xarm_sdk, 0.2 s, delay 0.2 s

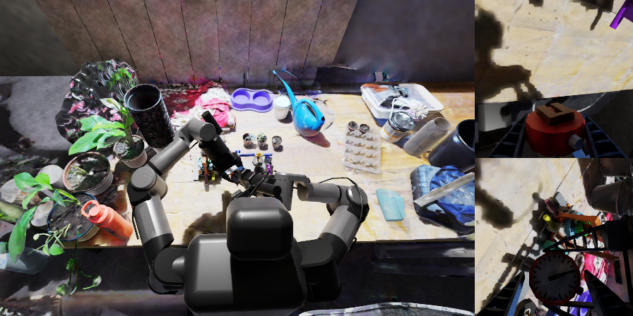R 370 3 209, 49 51 -71, 49 51 70, 65. L 380 9 197, -29 -47 -83, 38 -86 36, 54. Camera -89 27 1154, 51 -2 -86, -3 -100 1
right.set_servo_cartesian([370.0, 3.5, 208.6, 135.2, 0.2, 136.2])
right.set_gripper_position(548)
left.set_servo_cartesian([379.9, 8.9, 197.4, 156.9, 24.9, 13.5])
left.set_gripper_position(453)

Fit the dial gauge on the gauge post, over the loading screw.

right.set_servo_cartesian([355.3, -12.3, 231.6, 135.0, 0.4, 136.0])
right.set_gripper_position(560)
left.set_servo_cartesian([379.9, 9.1, 197.4, 157.0, 25.0, 13.5])
left.set_gripper_position(107)
